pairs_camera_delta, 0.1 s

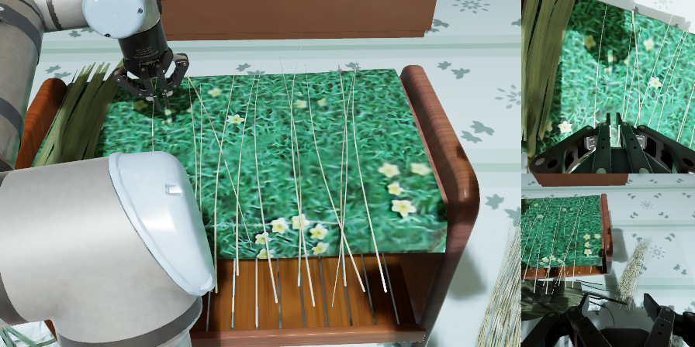R 342 27 549, 6 30 95, 100 1 -6, 88. L -180 -131 929, 9 66 75, 96 -25 10, 13. Camera 662, -5 -72 -70

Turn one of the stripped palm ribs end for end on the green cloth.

L: position x=+66 y=+18 z=+95 rotation rx=-4.3 ry=-3.5 rz=-0.3 grip=+1
